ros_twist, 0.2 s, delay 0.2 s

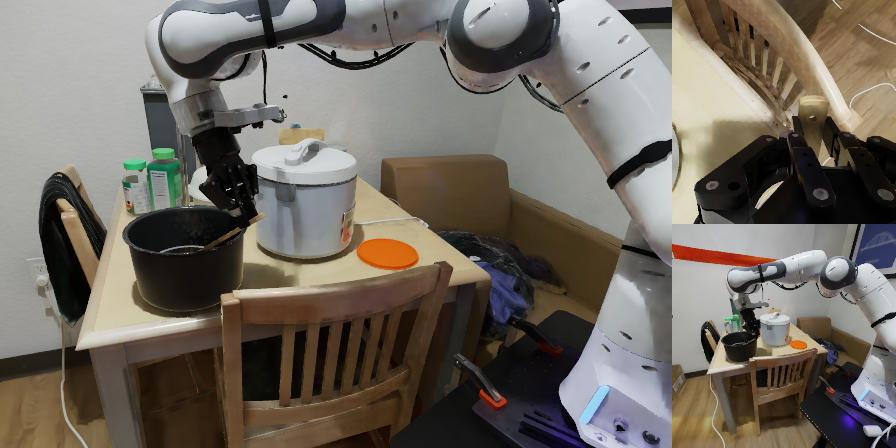R 546 311 208, -40 -19 -90, -43 90 0, 24. Camera -63 650 506, 68 -62 -40, -65 -75 5

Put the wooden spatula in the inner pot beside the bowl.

twist: {linear: {x: -0.001, y: -0.001, z: 0.003}, angular: {x: 0.00, y: 0.00, z: 0.00}}
gripper: {position: 0.000}
